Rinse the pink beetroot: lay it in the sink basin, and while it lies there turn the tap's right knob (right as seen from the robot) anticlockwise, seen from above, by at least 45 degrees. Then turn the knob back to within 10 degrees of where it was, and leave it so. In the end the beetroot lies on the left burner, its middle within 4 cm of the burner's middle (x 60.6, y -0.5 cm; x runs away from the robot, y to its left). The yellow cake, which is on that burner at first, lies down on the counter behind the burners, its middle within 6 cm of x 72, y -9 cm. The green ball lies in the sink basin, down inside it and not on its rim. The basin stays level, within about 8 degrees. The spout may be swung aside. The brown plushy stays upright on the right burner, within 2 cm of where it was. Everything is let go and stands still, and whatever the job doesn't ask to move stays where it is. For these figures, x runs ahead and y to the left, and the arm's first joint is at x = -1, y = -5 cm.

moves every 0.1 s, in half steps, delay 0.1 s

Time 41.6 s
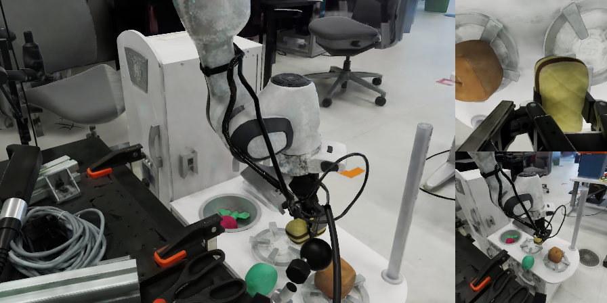C528 R541642424517598507451503587041e467491391

R574530518495476497490
R573548516496474495490
R570560517496474495490
R568566520496474495490
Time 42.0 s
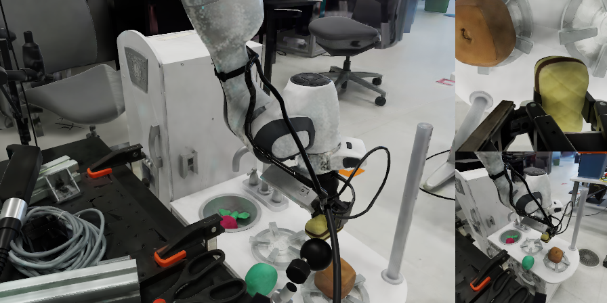C528 R552643425519598507442505581042e469497389

R562564521496476495490
R550562521497482497490
R535560519498486499490
R526554517498490501490
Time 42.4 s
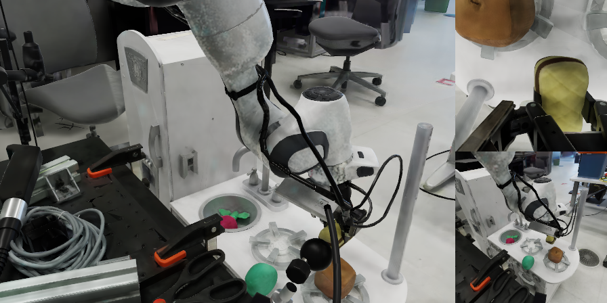C528 R559649426521597508436508576042e470508387

R520548517498490501490
R517542514498492501490
R514540513498492501490
R512538513498492501490
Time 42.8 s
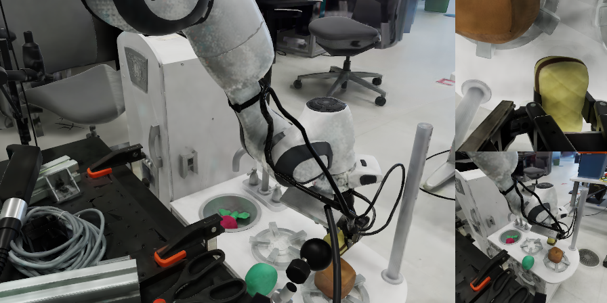C528 R561654427521597509435508575042e470515385

R512538511496492501490
R510532512496492501490
R507526510496494501490
R505522509498494501490
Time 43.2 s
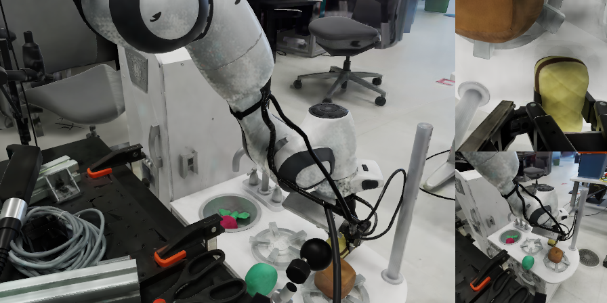C528 R562657427521597509434508575042e470520384

R503518510498494501490
R500516508496494501490
R500516508496494501490
R503510512
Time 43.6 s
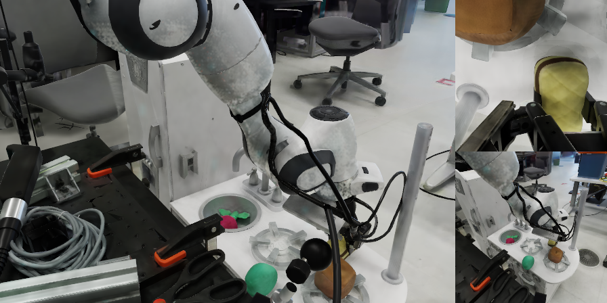C528 R562658427520598508434508575042e469522384

R508502514
R511494516
R508490512
R506492507
